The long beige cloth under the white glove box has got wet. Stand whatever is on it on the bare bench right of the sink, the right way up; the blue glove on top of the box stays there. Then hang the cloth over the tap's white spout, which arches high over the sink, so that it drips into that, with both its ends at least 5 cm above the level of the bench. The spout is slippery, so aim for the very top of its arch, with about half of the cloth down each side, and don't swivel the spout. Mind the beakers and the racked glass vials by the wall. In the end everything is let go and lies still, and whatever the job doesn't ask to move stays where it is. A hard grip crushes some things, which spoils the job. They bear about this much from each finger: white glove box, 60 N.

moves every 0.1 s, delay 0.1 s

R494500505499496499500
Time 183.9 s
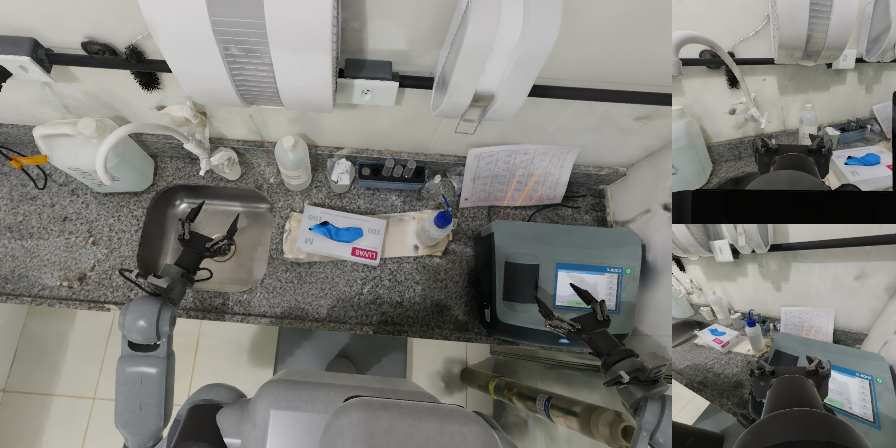C575 R626714273472557577595503532090e607680129 L434707314534525590594499465089e402720166

R489501510499492498500
R478501520497484496500e538471525
R470503528496478495500e551463539
R463505532494474495500
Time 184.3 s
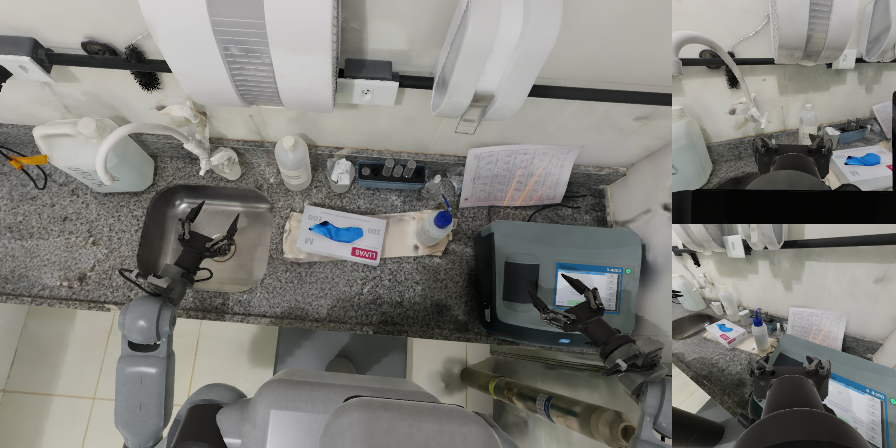C575 R618714281461561569587500550090e618674139 L434707314534525590594499465089e402720166

R462504534494473494500
R462502536496472494500
R461502536496471494500
R462502536495472494500
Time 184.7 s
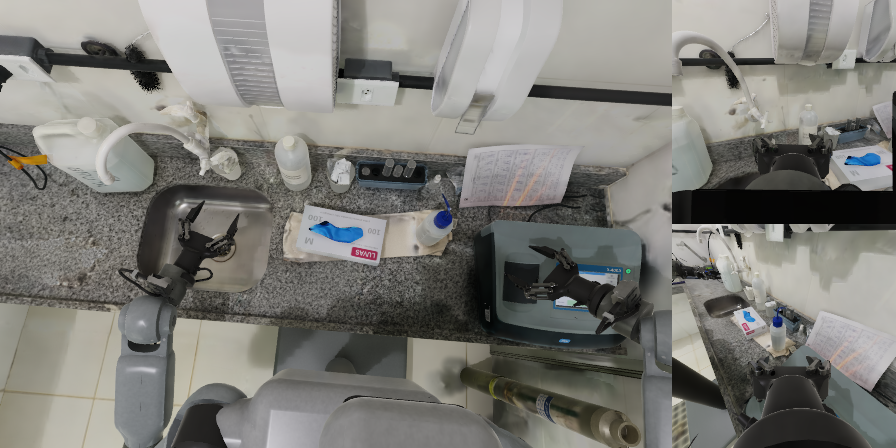C575 R605716293446568549566499575090e636667160 L434707314534525590594499465089e402720166

R460501538496472494500
R458505539496473494500
R456508539496474495500
R464512529498484497500
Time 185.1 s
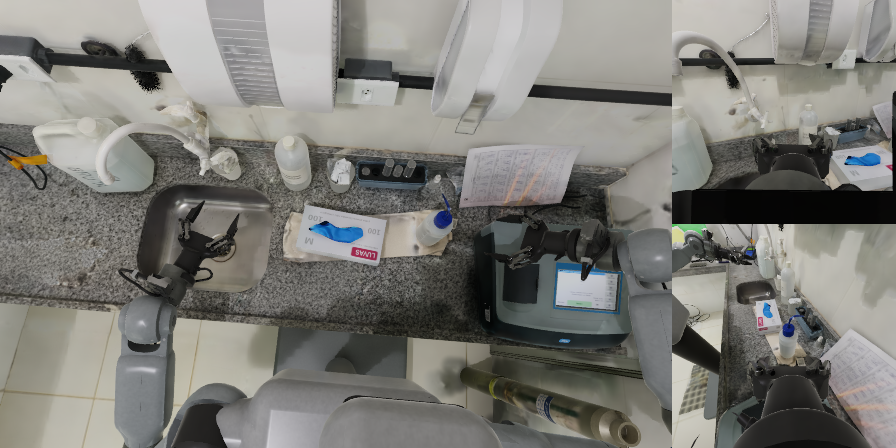C575 R587718309438576518529501596090e646664195 L434707314534525590594499465089e402720166

R474517520499494499500
R488514507
R496506501
hold
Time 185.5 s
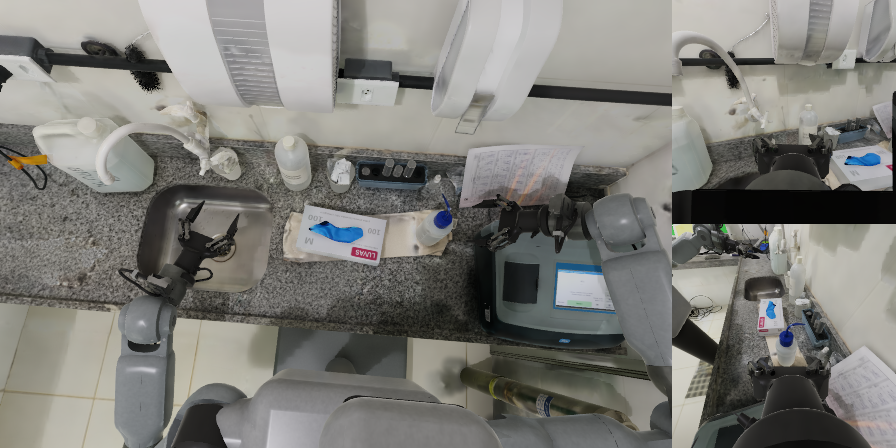C575 R581722314438577514524501597090e646663209 L434707314534525590594499465089e402720166

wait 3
R494507501
R488514502
R482521501
R480523501
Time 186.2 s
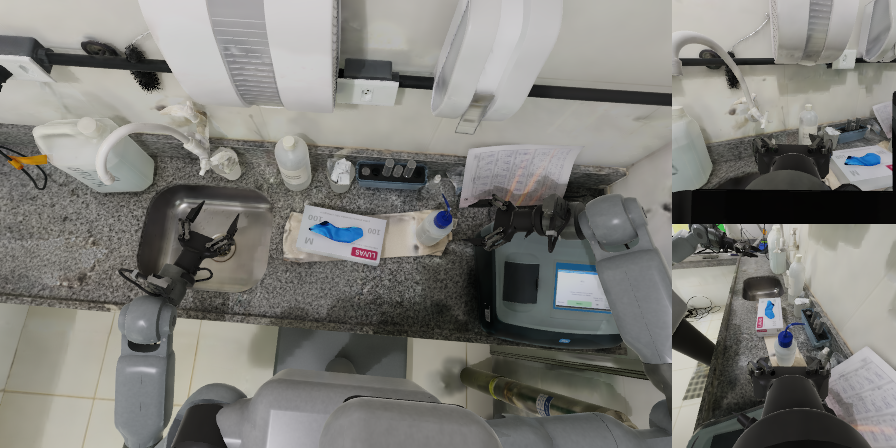C575 R578727316438577515525501597090e645664210 L434707314534525590594499465089e402720166

R479524501
R479524501
R479524501
R479524500
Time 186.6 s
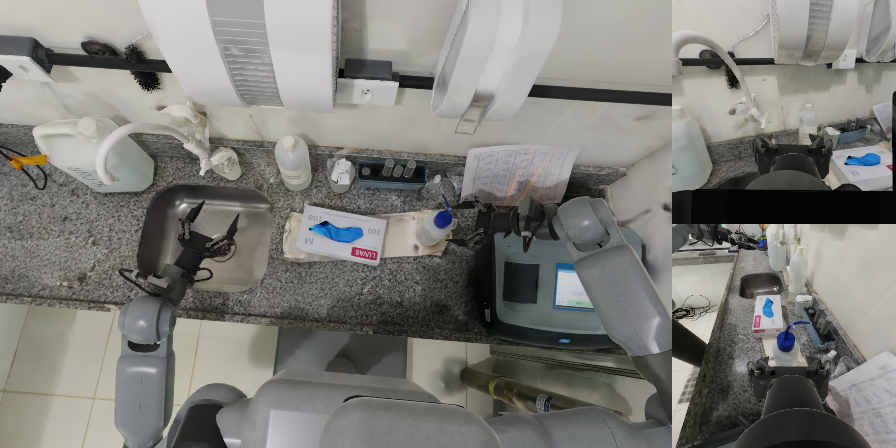C575 R571735317438577515525501597090e645665213 L434707314534525590594499465089e402720166

R482519500
R486515499
R492507500500499500481
R496503499500499500481
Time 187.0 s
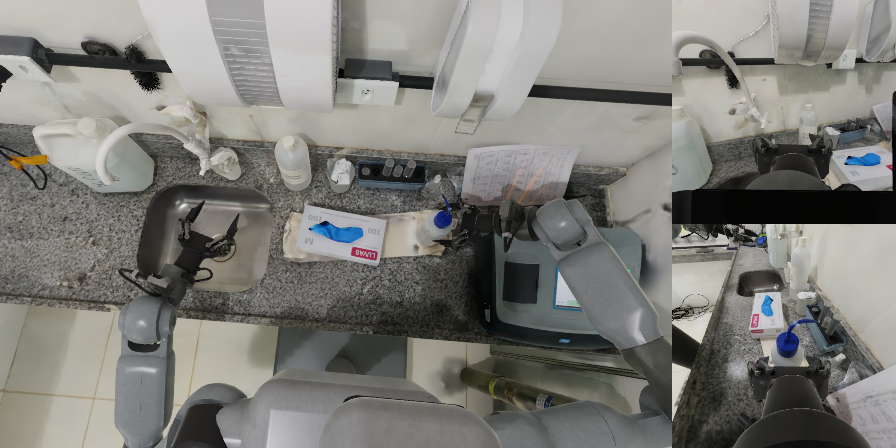C575 R565742318438577514524501597085e644666217 L434707314534525590594499465089e402720166

R499500499500500500487
hold
hold
hold
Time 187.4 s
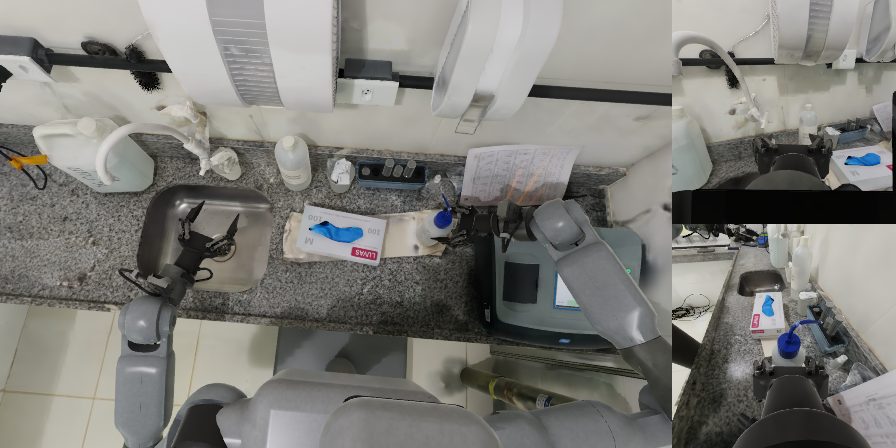C575 R565742318438577514524501597072e644666217 L434707314534525590594499465089e402720166

hold
R500500500500500500482
R500500500500500500482
R500500500500500500486
R500500500500500500488
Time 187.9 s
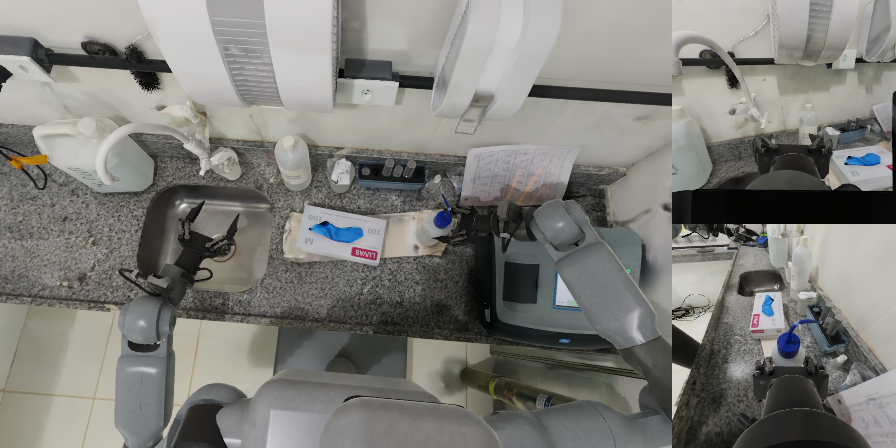C575 R565742318438577515524501597065e644666217 L434707314534525590594499465089e402720166

R500500500500500500489
R500500500500500500489
R500500500500500500489
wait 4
R500489498
R500477496
R502476481
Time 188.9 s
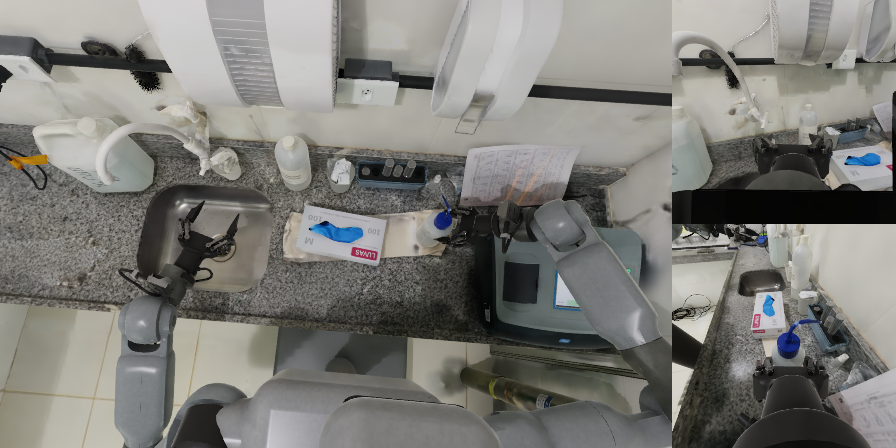C575 R565740315438578513524504597065e645665214 L434707314534525590594499465089e402720166

R505481468
R508491452
R510495448
R509496445
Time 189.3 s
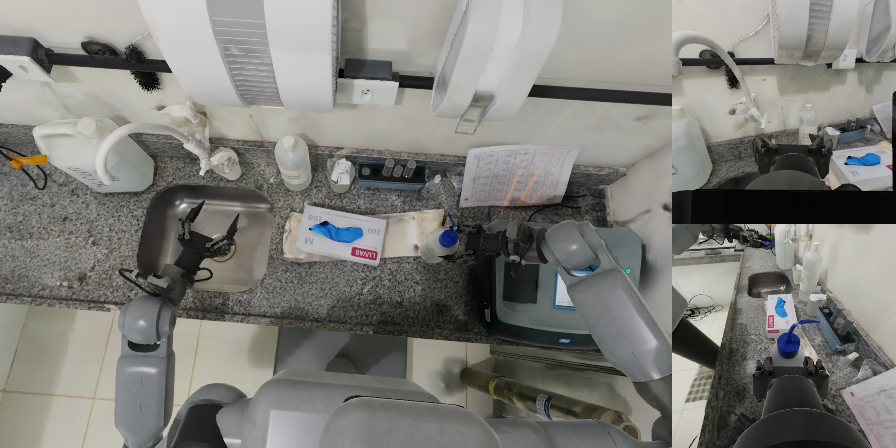C575 R566736299438577514524502597064e645664198 L434707314534525590594499465089e402720166

R509497445
R509497445
R510498446
R508504459
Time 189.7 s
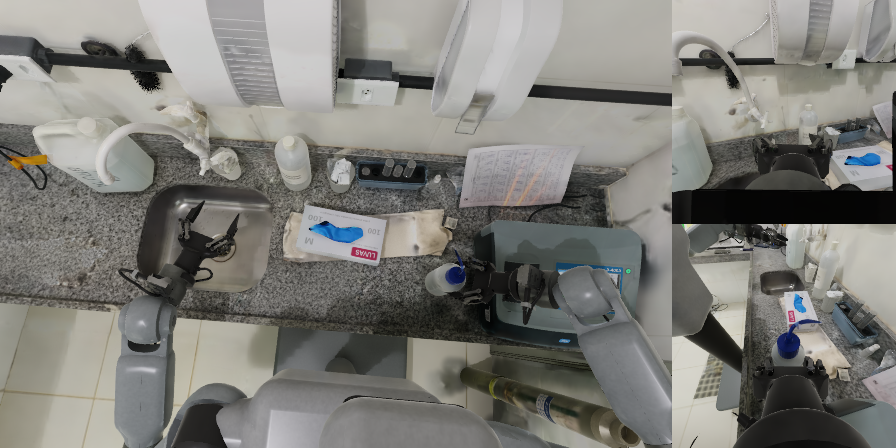C575 R569735279438577514523502597064e643662178 L434707314534525590594499465089e402720166

R506511471
R503516486
R501519495
R500515500
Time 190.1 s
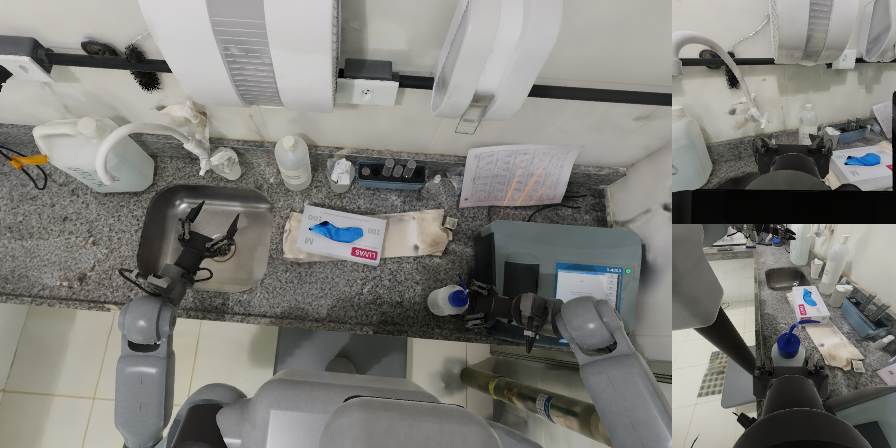C575 R571741269438577515524501597064e639660166 L434707314534525590594499465089e402720166

R499510500
R499504501500500500514
R500502501500500500507
hold
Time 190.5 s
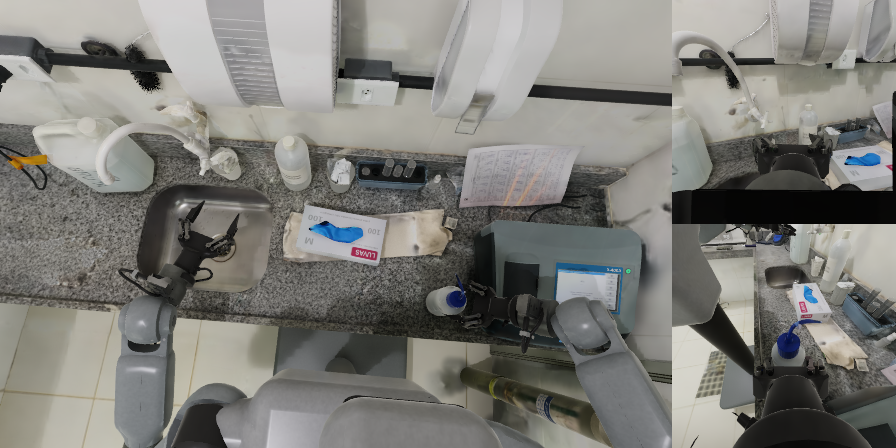C575 R570744269438577514524502597072e640660167 L434707314534525590594499465089e402720166

hold
hold
hold
R501500500500500500517
R500500500500500500517
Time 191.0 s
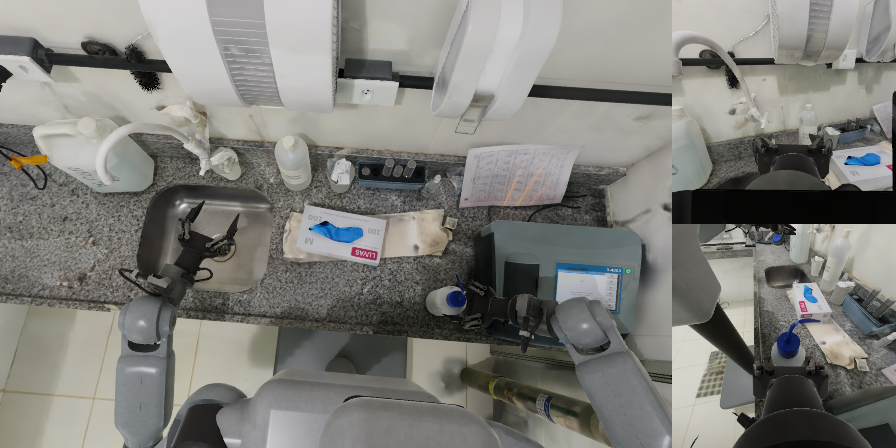C575 R570744269438577514524502597076e640660167 L434707314534525590594499465089e402720166

R500500500500500500513
hold
hold
hold
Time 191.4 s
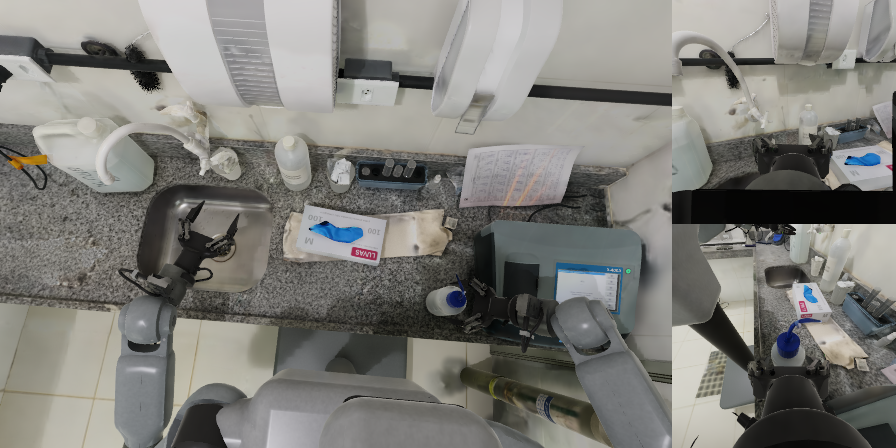C575 R570744269438577514524502597088e639660166 L434707314534525590594499465089e400719167

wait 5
R507491498 L504503500499503501500
R515482497500499499500 L507506501498505503500
R526469498501499499500 L510510502497508505500e469473505
R532461497501499499500 L514513501496510506500e462465508
R534459508502499498500 L516517501494513508500
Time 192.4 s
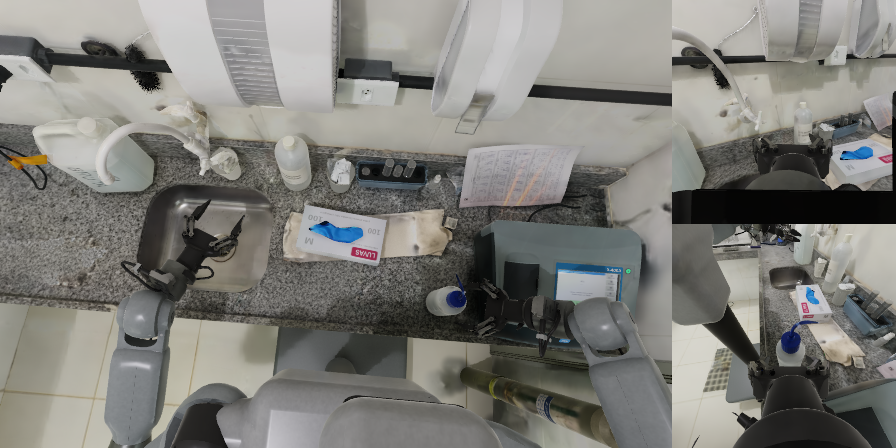C575 R576736266438577511521503598088e638660164 L438709315541529586590503456089e394714169

R531461517502499497500 L518518501494515508500
R516474540501498496500 L518518502494517510495
R503486559501498496500e521500565 L518518502493518511495e459453537
R493493566500496496494e519502578 L517516503493519511494e460446543
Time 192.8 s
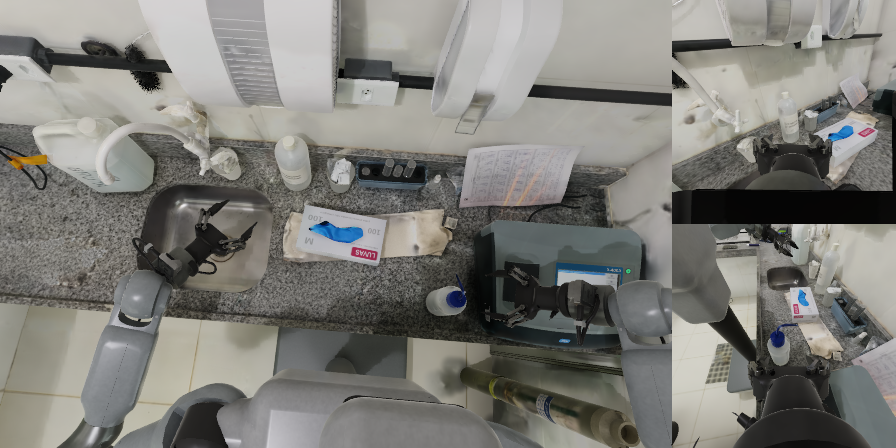C575 R587724275441580511520502598088e641662171 L445716314555542572576509436087e380700180

R492496565499496495494 L516519501493519511500
R484500560499496495493 L516521502492520512500
R477502555500496496500 L517521502492521513500
R464510539500497495500 L515522503492521513500
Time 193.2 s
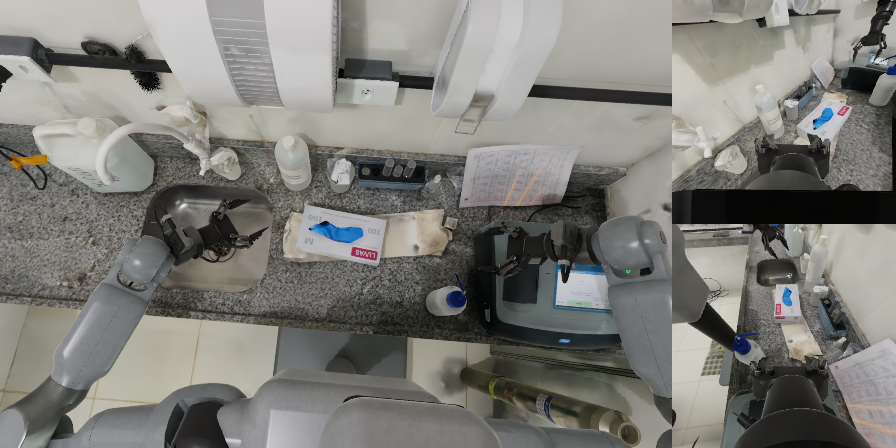C575 R584724302448585507516502599081e646664202 L455723315565560546548513413083e368674204

R456517526500499495500 L514525502492521512500
R446525509499499495500 L512526503492521513495
R443531498498499495500 L511528502492520513495
R439533493498498495500 L512527502492520513495
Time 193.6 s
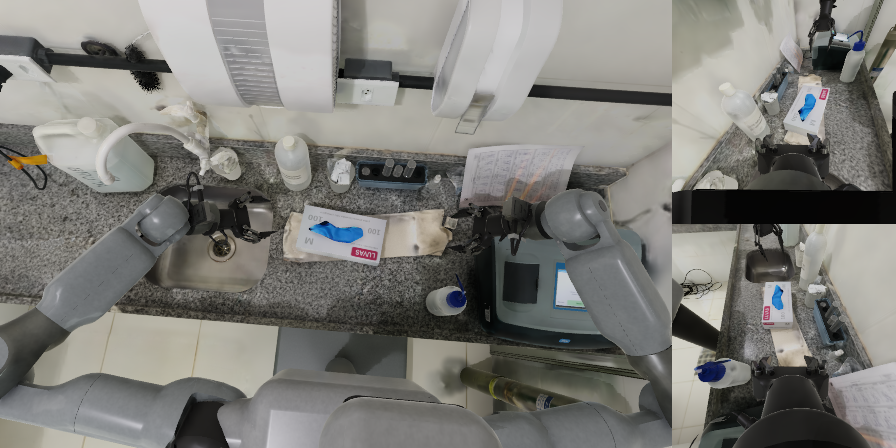C575 R568731310454588508518501598081e644666218 L461731315564573521521510403080e369649230

R440533492499499495500e488477541 L512526502492520513500
R444529492499499496495e484451544 L512523503493519511500
R453526495499500494495e477439548 L511521504494516510500
R469518497500500494500e478454539 L507514504496511507500
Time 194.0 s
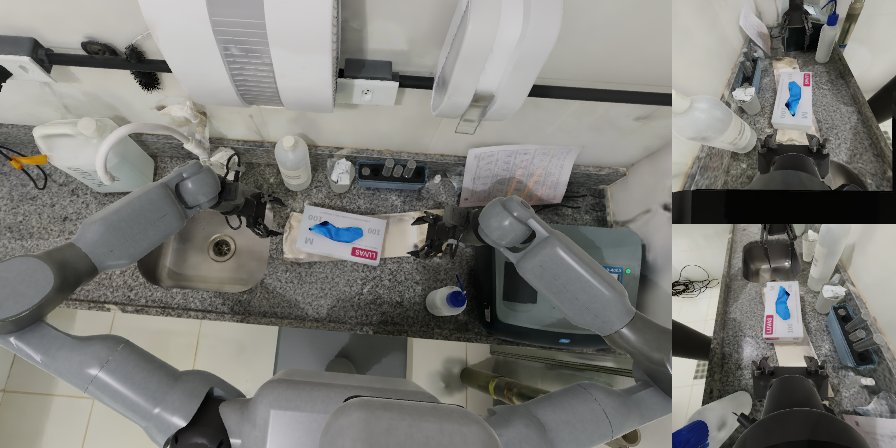C575 R543745309458591506520502598077e639659233 L466742315552585493489499401077e384636256

R483510497500498495500 L504508503498507504500
R492503500 L500504502
R497501499
hold
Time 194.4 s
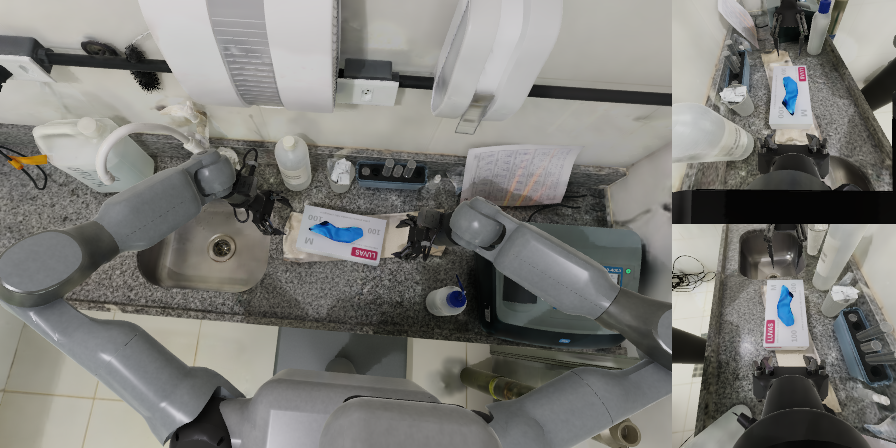C575 R539748308462592506518501598076e634650242 L467744316548587489483497401077e390635263

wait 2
R496512499 L505512499
R492524499 L509523499
R490528496 L511527496
R489526496e488493516 L511523498
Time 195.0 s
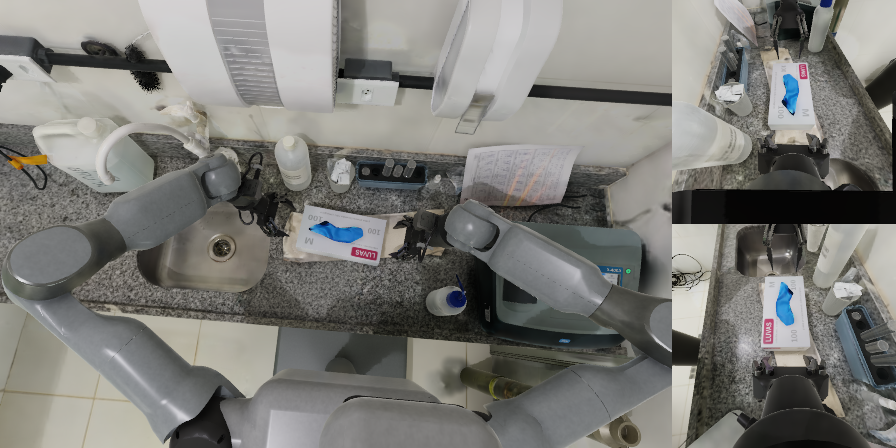C575 R537753308462592506519501598076e633651244 L470750316548587489483497402077e392636265

R487517499e486486518 L513514498
R489508501 L513507498
R492501503 L509502498
R496500501e496494504 L503501498
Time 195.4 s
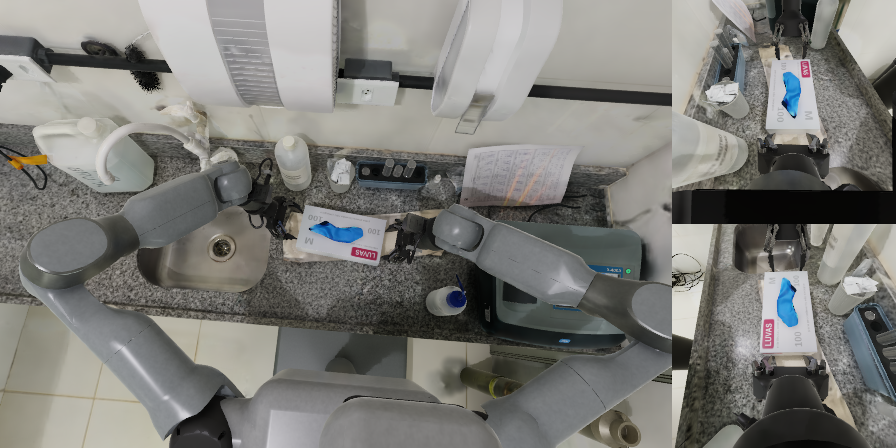C575 R533759308462592505518502598076e629649250 L475755315548587489483497402077e395639269

Re498495501
hold
hold
hold
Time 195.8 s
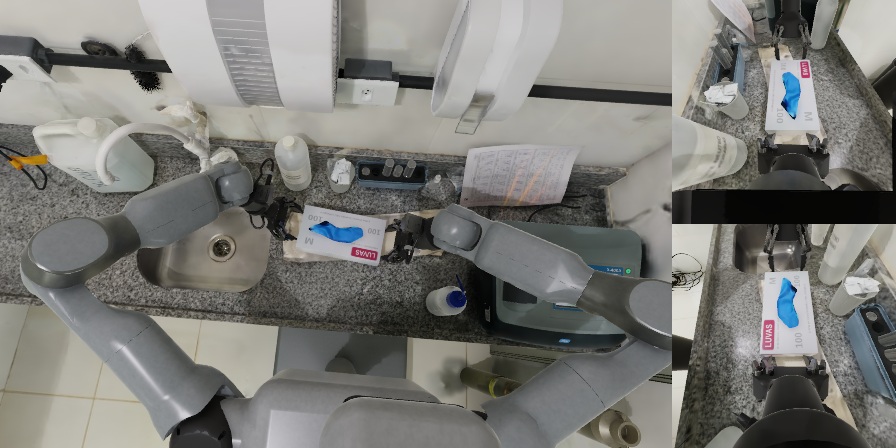C575 R532759308462592505518502598076e628648251 L475755315548587489483497402077e395639269

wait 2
R498499501 L502500499
R497499501 L504500499
R495499501 L505500499
R495499501e490481507 L506500498
R495490500e490473504 L505491497
R497481499 L505481496
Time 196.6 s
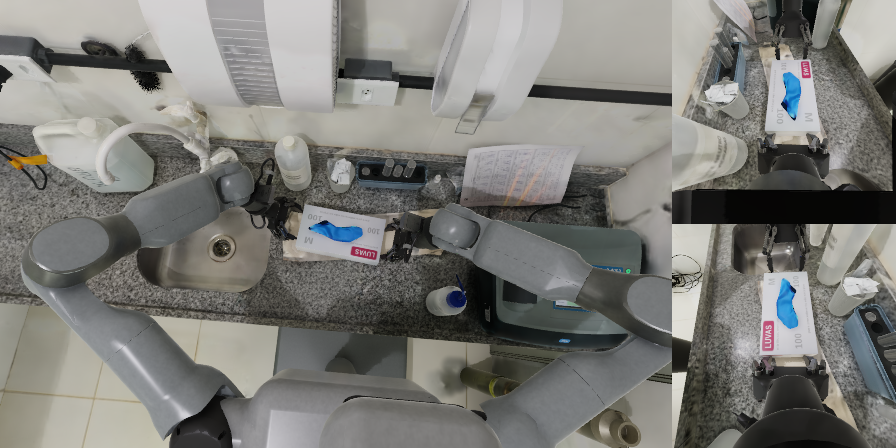C575 R532759308463593505519502598076e627644252 L475755315547588489484497401077e394638268

R495481490 L504480486500500498500
R494487480501498501500e499480492 L503486475501499498500
R492493467500497501500e499478491 L501494460500498499500
R493496462500495500500 L501496452500498499500
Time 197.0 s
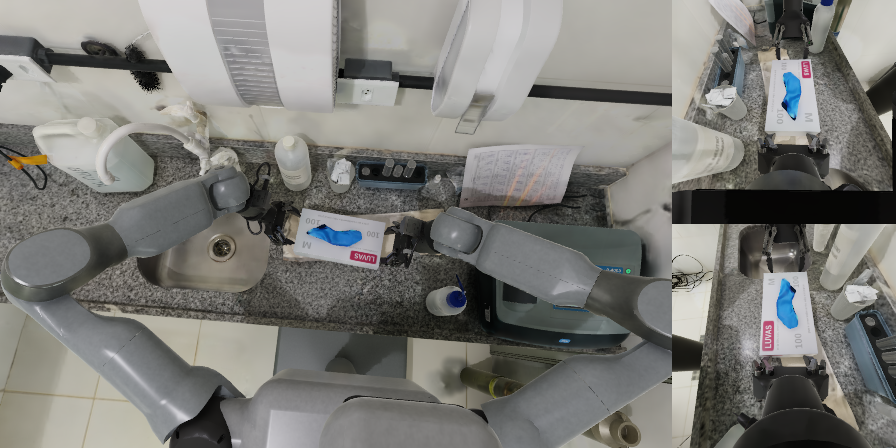C575 R531754302463593506518501598076e626638249 L474750307547588492487498401077e388637261

R492498458500495501500 L501497448499498499500
R492499458500496501500 L501497448499497498500
R492499458500496501500e498483493 L501497448500497498500
R492499458500495501500e494478495 L501497448500498498500
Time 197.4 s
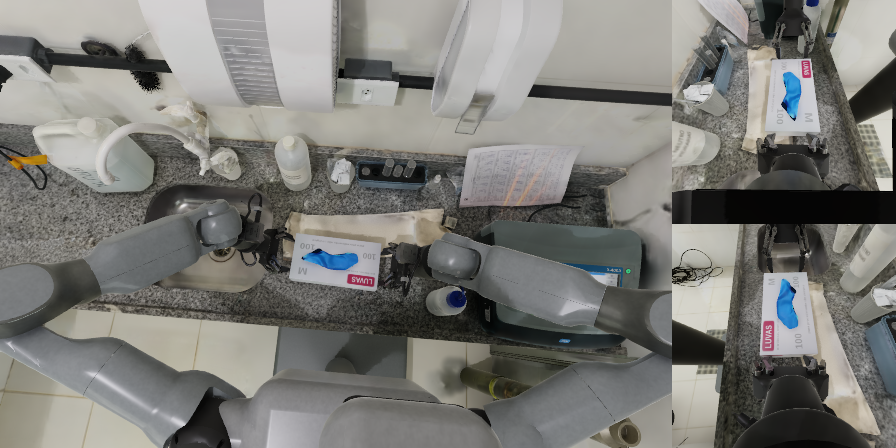C575 R528754286462592503512501599076e627634246 L470750288547588494493497400077e378639247

R494500462500495500500 L503498453500499498500
R493503466499496501500 L503501459500498498500
R495511479e490492508 L504508474
R496518489e485492515 L506515487
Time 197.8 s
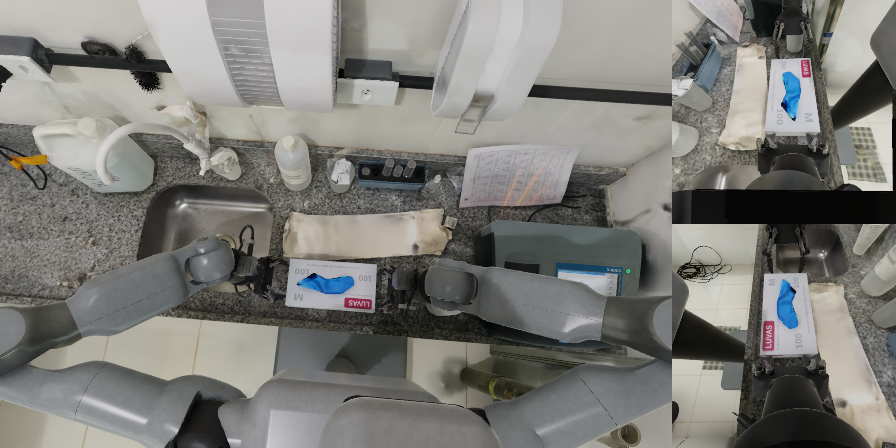C575 R526756274462592501507501600076e625630246 L469753274548588496497497400077e371645235

R497515495 L506512494
R496510496 L505508495
R496504498 L505502498
R495500498e494495504 L505500498
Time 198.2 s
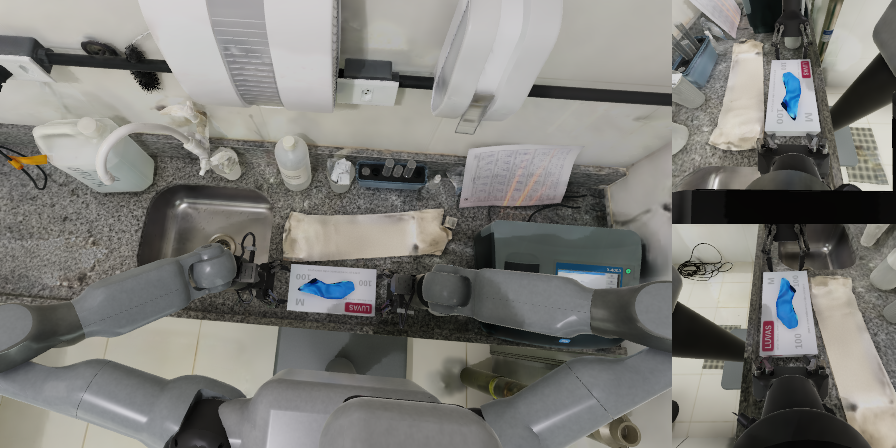C575 R526761274463593501507502600076e622629250 L469757273548588496496497400077e371646237

R495500498e494494503 L504499498
R496499498 L504498498
R495499498 L504498498
R495498498 L504498498
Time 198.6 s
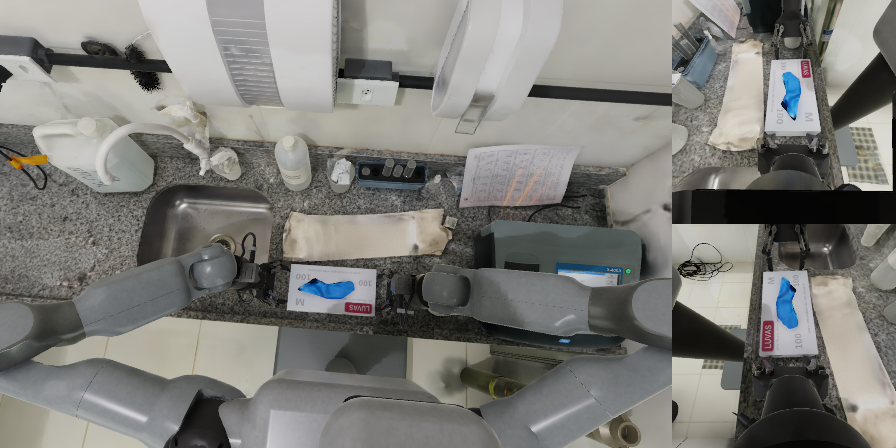C575 R526761274463593501507502600076e621628250 L469757273548588496496497400077e371646237

R496498498 L504498498
R496498498 L504498498
R495498498 L504498498
R495498498 L504498498
R495498498 L504498498
R495498498 L504498498
R495498498 L504498498
R499498498 L501498498
R502498498 L498498498
R506493499 L493494499
R510489499e502484485 L490490502
R508476500e502476478 L492478505
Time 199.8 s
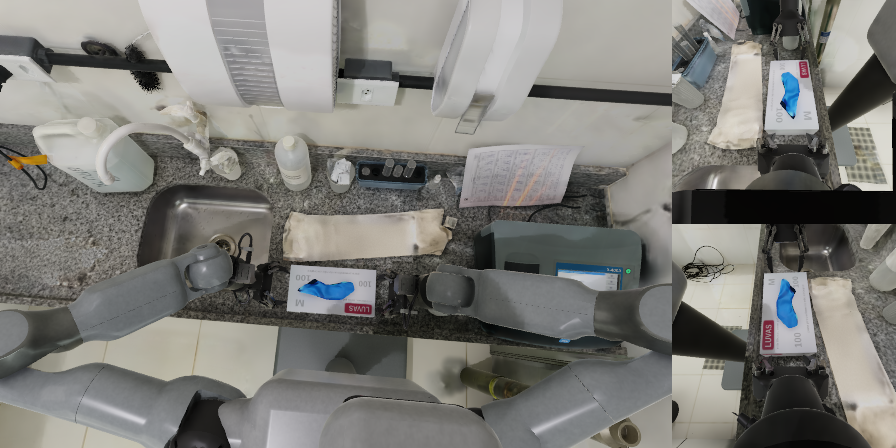C575 R528759273461592501506502600076e623625246 L467755272549587495495497400077e370648232

R507466501 L495468506
R505455506 L504462513
R507450510501500502500 L509462518502499500500
R511452518502500505500 L522473533505499500486
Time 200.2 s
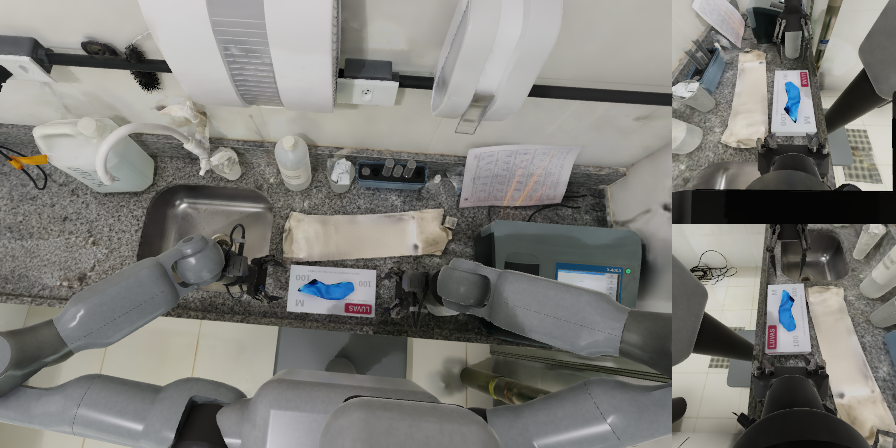C575 R530742273460592499505504600076e625617234 L468741276549587495496497400077e370646230

R517458526503501507500e515494456 L534485544507498499486
R518461529502502508505e514500462 L537494547506499500480
R521463528501502507505 L538496547506498500488e535473556
R521465528501501509507 L540497549506498500484e537480553
